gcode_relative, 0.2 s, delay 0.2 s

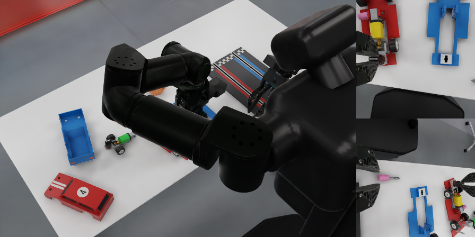R 327 -179 33, -1 68 -74, 100 1 0, 21. L 343 82 56, 3 1 -100, -99 -14 -3, 7. Camera -280 566 1170, 51 -36 -78, -59 -81 -1

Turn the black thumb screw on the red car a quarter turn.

T1 G91 G1 X0.0 Y0.0 Z0.0 A0.0 B0.0 C0.0 S21.6
T2 G91 G1 X0.3 Y0.4 Z-0.1 A0.7 B0.3 C-19.3 S0.0
